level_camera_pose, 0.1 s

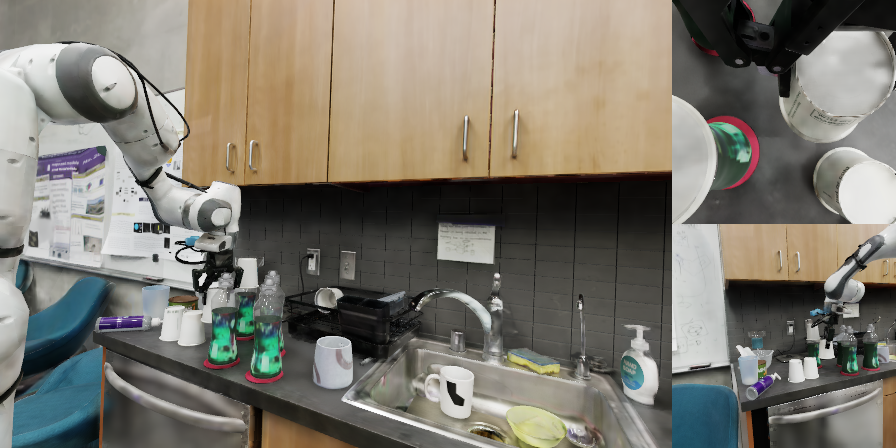R -342 233 950, -11 98 16, -80 1 -59, 62. Camera 499, 0 0 100, 100 -4 0
R414558487489598516420501441062

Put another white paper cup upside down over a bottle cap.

R416554488489598516419501441063
